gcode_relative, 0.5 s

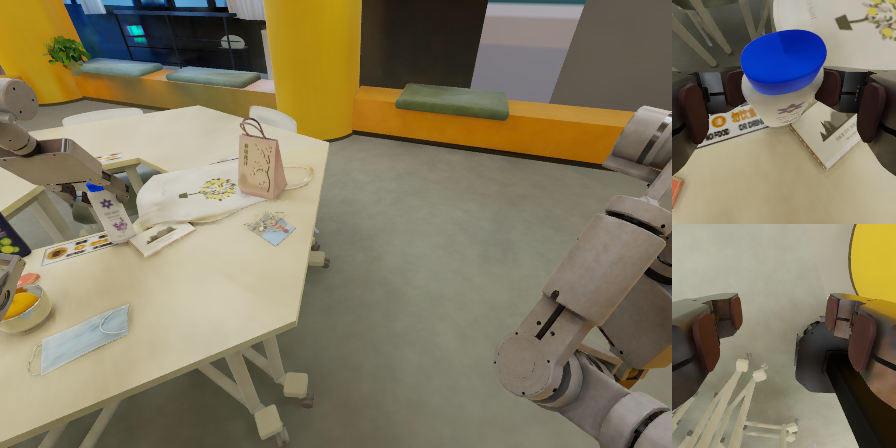R 360 -441 63, 1 0 -100, -100 -1 -1, 101. L 844 681 142, 53 9 -84, 16 -99 -1, 59. Base. Camera 60 0 677, 78 1 -63, 0 -100 -1

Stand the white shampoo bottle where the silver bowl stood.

T2 G91 G1 X0.4 Y0.0 Z0.1 A0.0 B0.0 C0.0 S85.8
